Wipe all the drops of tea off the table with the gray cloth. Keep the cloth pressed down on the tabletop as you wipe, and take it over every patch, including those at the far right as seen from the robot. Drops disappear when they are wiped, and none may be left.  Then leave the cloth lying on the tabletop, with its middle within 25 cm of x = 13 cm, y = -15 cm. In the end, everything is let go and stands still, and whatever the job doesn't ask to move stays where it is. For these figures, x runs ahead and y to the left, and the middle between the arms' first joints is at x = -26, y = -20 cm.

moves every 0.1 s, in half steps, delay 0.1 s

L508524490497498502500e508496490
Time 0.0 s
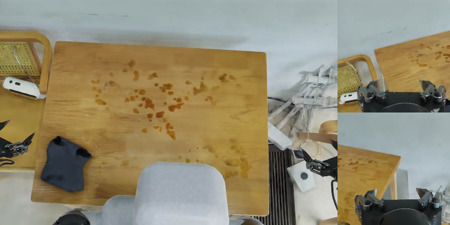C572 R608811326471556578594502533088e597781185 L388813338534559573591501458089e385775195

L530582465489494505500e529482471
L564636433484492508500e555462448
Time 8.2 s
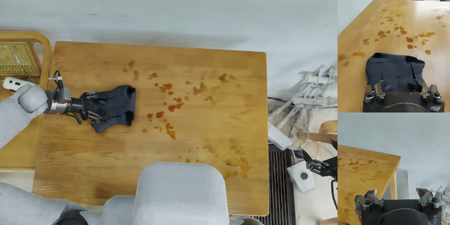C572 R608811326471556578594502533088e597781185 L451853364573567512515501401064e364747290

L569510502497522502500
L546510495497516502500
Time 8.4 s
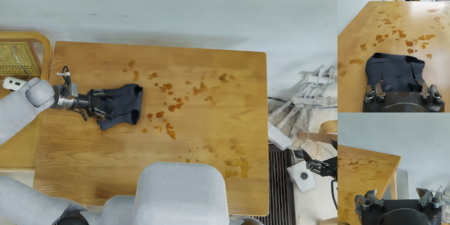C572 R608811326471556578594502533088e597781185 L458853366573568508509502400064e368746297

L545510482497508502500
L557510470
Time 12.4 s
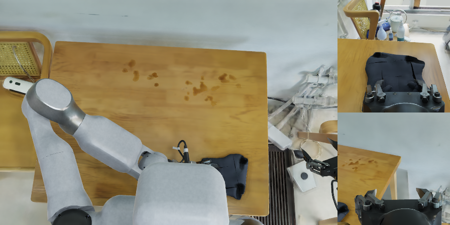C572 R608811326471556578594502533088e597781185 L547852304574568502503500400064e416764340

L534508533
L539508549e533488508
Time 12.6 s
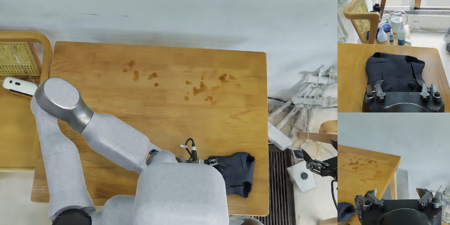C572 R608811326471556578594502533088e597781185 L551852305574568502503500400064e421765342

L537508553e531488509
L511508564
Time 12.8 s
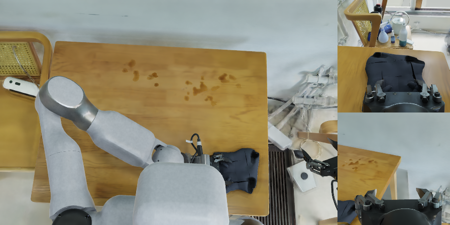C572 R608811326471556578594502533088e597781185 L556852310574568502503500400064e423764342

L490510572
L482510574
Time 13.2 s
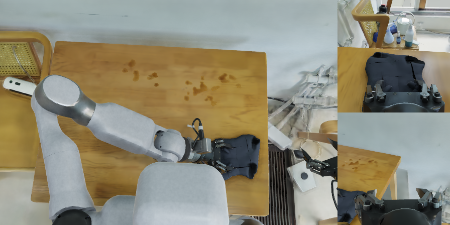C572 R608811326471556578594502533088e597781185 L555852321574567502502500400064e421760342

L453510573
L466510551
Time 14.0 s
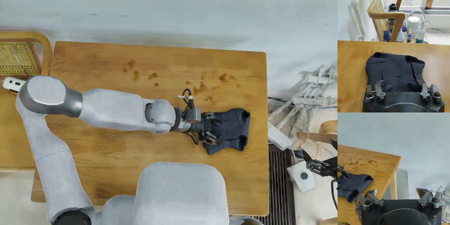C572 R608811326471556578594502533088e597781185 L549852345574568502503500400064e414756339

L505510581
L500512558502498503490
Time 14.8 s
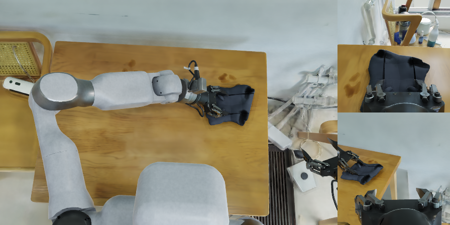C572 R608811326471556578594502533088e597781185 L554851369574567503503501400062e422757342

L499510564e518520506
L496512551e514520503
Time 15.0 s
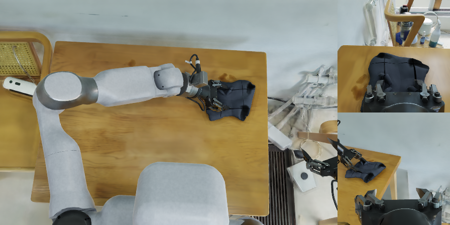C572 R608811326471556578594502533088e597781185 L555851374574567503503501400062e424758342

L496512528
L486512520
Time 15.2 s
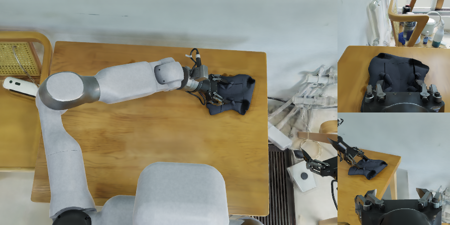C572 R608811326471556578594502533088e597781185 L555851379574567503503501400062e425759343

L480512517
L476512519
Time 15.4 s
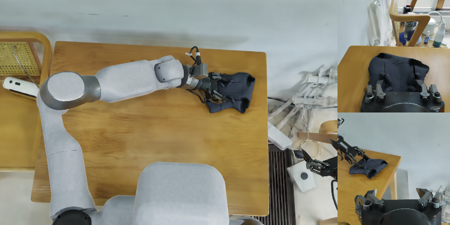C572 R608811326471556578594502533088e597781185 L555851380574567503503501400062e425760343

L477512516
L480512510
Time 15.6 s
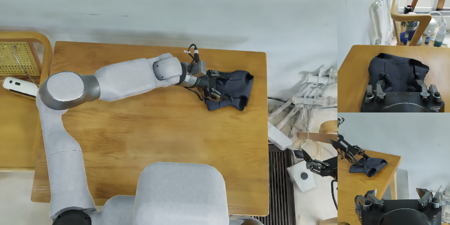C572 R608811326471556578594502533088e597781185 L553851382574567503503501400061e425760343

L482512509
L484512508
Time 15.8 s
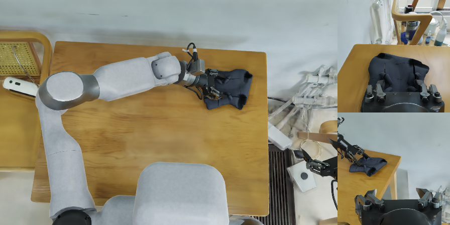C572 R608811326471556578594502533088e597781185 L552851383574567503503501400061e424760343

L482512509
L482512509
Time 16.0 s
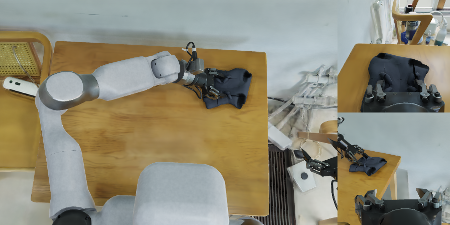C572 R608811326471556578594502533088e597781185 L552851384574567503503501400061e424760343

L484512508
L486512504
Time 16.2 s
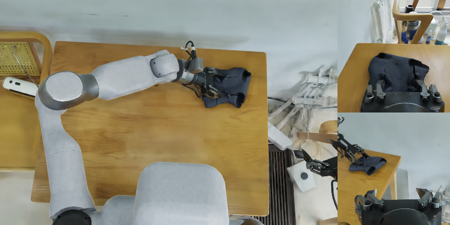C572 R608811326471556578594502533088e597781185 L551851385574567503503501400061e424760343

L488512500
L488512500
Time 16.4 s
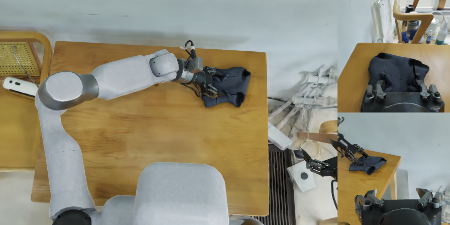C572 R608811326471556578594502533088e597781185 L551851385574567503503501400061e424760343

L490512499
L490510499
L492510498
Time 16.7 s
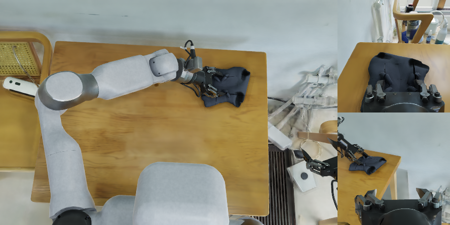C572 R608811326471556578594502533088e597781185 L551852385574567503503501400061e424760343

L492510498
L492510498
L492510498
L492510498
L493510497
L493510497
L493510497
L493510497
L493510497
L464510503
L434510507
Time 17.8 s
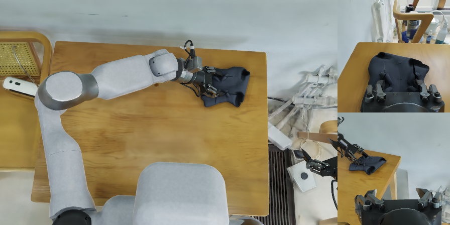C572 R608811326471556578594502533088e597781185 L550851386574567503503501400061e423759342

L415514510
L439514504
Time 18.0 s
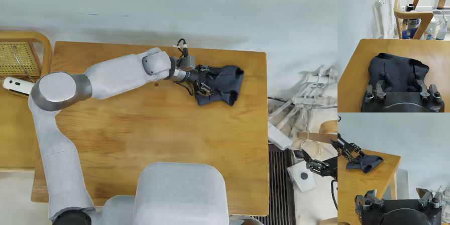C572 R608811326471556578594502533088e597781185 L543851387574567503503501400061e419759341

L442514500
L431514502
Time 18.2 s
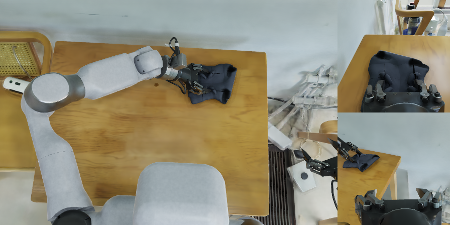C572 R608811326471556578594502533088e597781185 L538851388574567504504501400061e415758340

L417514506
L439514504
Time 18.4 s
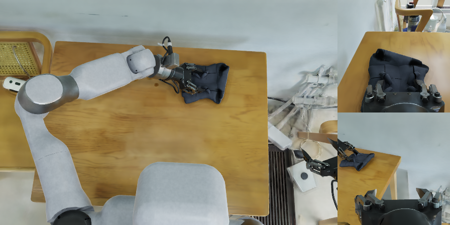C572 R608811326471556578594502533088e597781185 L531851389574567503503501400061e411757338

L440514501
L430514501
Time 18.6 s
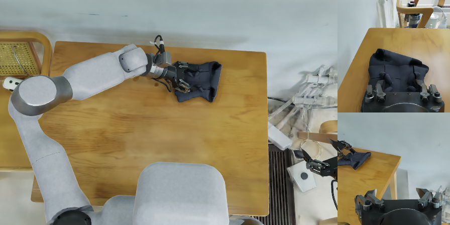C572 R608811326471556578594502533088e597781185 L526852390574567504503501400061e408757337

L417514506
L438514503
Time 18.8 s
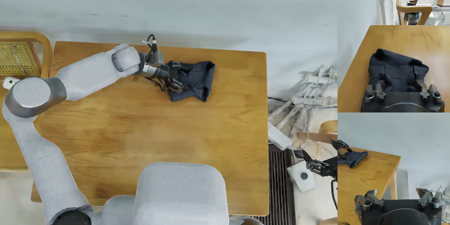C572 R608811326471556578594502533088e597781185 L519852390574567503503501400061e404756335

L439514504
L429514506
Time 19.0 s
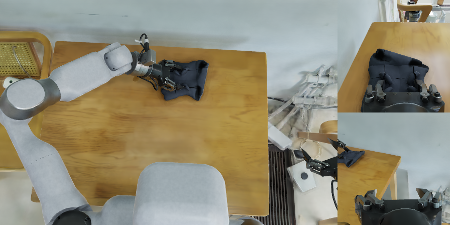C572 R608811326471556578594502533088e597781185 L514852391574567503503501400061e401756333

L416514512
L437514508
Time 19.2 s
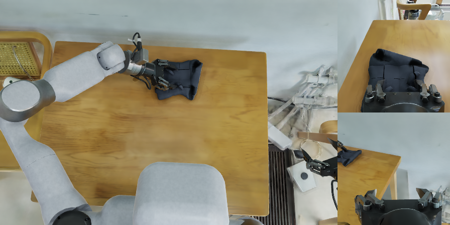C572 R608811326471556578594502533088e597781185 L507852392574567503503501400061e398755332

L439514507
L428514509
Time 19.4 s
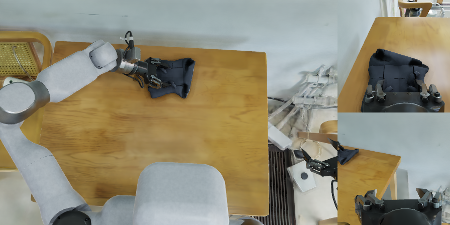C572 R608811326471556578594502533088e597781185 L502852393574567503503501400061e396755330

L415514514
L436514511e479510485
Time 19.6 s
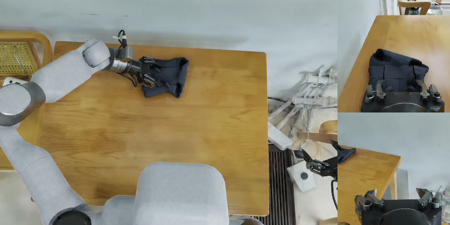C572 R608811326471556578594502533088e597781185 L495852394574567503503501400061e394755329

L438514510e480512486
L431514509
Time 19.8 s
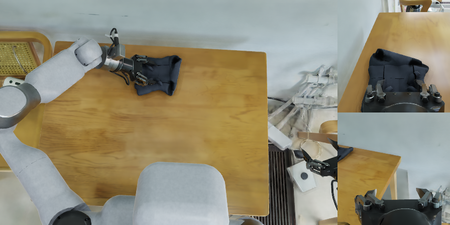C572 R608811326471556578594502533088e597781185 L490852396574567503503501400061e391756327

L418514515
L439514511
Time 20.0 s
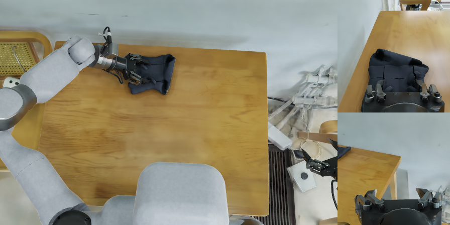C572 R608811326471556578594502533088e597781185 L483852397574567503503501400061e390756326

L440514509
L430514508
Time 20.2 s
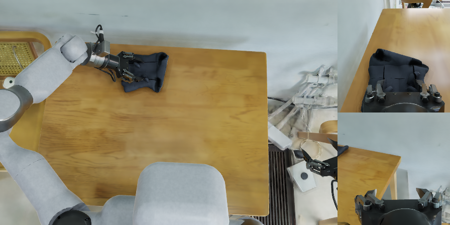C572 R608811326471556578594502533088e597781185 L478852399574567503503501400061e388757325

L415516514
L438516510
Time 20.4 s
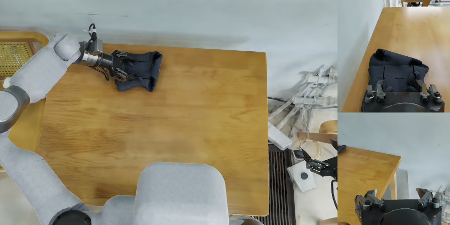C572 R608811326471556578594502533088e597781185 L471852400574567503503501400061e387757324

L439516507
L429514506
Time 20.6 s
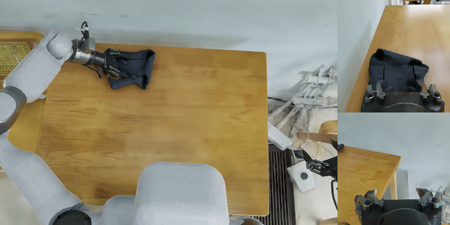C572 R608811326471556578594502533088e597781185 L466852402574567503503502400061e387758323

L415516510
L439516507
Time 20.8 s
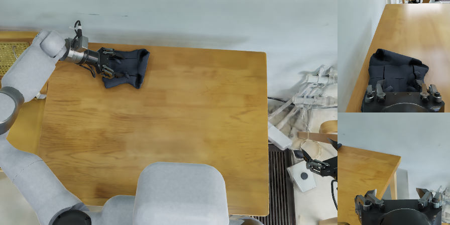C572 R608811326471556578594502533088e597781185 L460852403574567503503502400061e386758323

L441516496
L432514488
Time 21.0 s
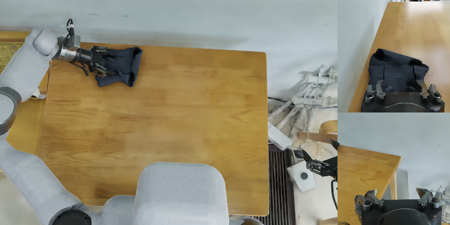C572 R608811326471556578594502533088e597781185 L454852404574567504503502400061e385759322

L434514488
L458516462
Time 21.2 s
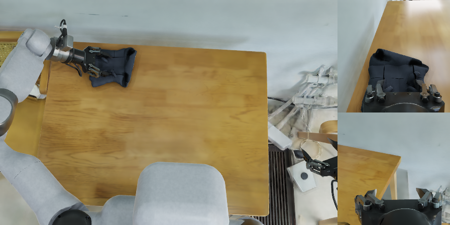C572 R608811326471556578594502533088e597781185 L448852403574567504503502400061e384759321

L477514435
L486514436
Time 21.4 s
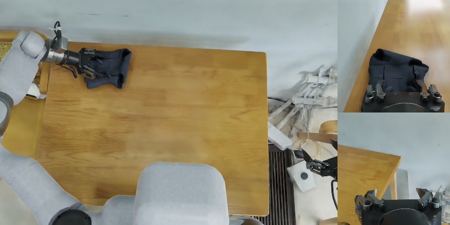C572 R608811326471556578594502533088e597781185 L445852401574567505504502400061e381759318

L505514443
L514514447
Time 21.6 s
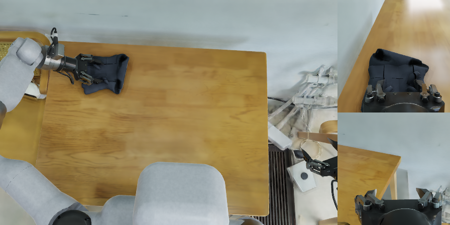C572 R608811326471556578594502533088e597781185 L443852396574567505505502400061e377757314

L517514447497504502500
L514514454495504503500
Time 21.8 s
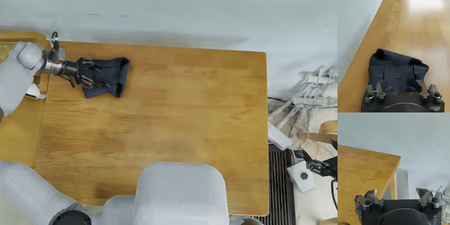C572 R608811326471556578594502533088e597781185 L444852392574567505505502400061e375756311

L511512460
L510512466
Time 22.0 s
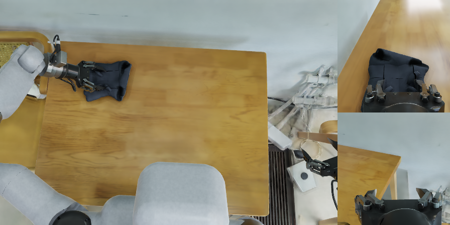C572 R608811326471556578594502533088e597781185 L446853389573568504504502400061e374756309

L508512471
L506512475
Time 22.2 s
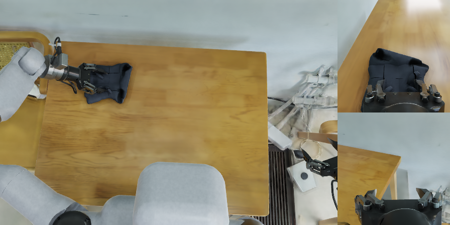C572 R608811326471556578594502533088e597781185 L446853387573568504504501400061e373755308

L504512476
L504512476
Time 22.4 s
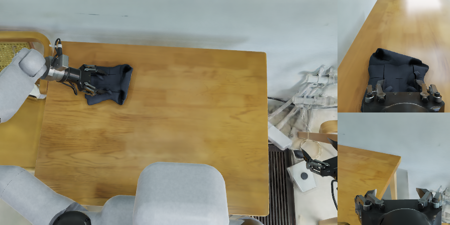C572 R608811326471556578594502533088e597781185 L447853386573568504504501400061e373755308

L505512478
L505512478
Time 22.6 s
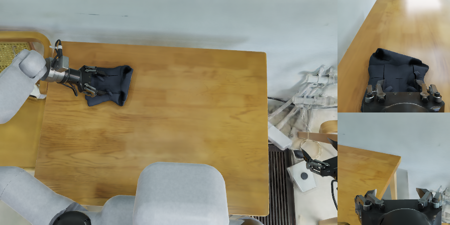C572 R608811326471556578594502533088e597781185 L447853385573568504504501400061e372755307

L503512482
L502512485
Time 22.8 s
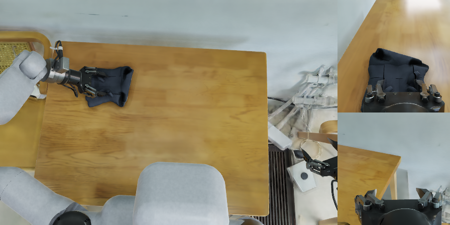C572 R608811326471556578594502533088e597781185 L447853385573568504504501400061e372755306

L502512487
L502512487
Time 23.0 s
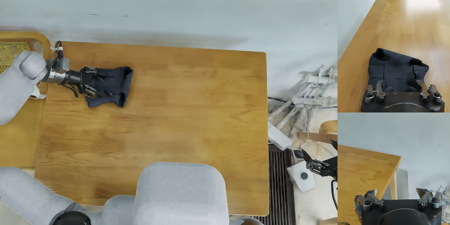C572 R608811326471556578594502533088e597781185 L448853384573568504504501400061e372755306

L500512488
L500512488
L500512488
L500512488
L500512488
L500512488
L500512488
L500512488
L500512488
L500506488498502501528
L500500488498502501528
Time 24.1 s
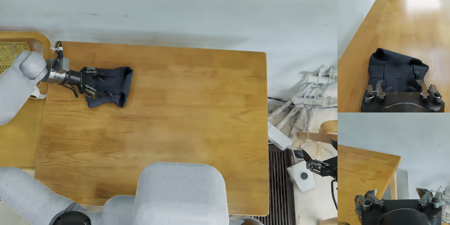C572 R608811326471556578594502533088e597781185 L447853384573568504504501400064e372755306

L498448492498500501520
L495398496500500500510
